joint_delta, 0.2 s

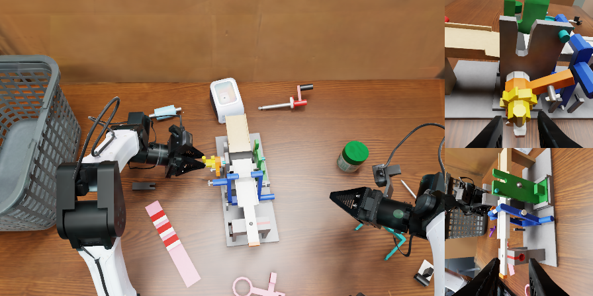R joints -30 73 49 -65 -63 -16, 249 -220 200, 47 75 -46, 3 -54 -84, 26. L joints 2 123 83 -50 68 80, 394 99 115, 2 -93 -38, -98 -8 16, 30. Camera 20 36 866, 48 0 -88, -2 -100 -1

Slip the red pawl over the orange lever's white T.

R500500500500500500501 L500493499504498498501
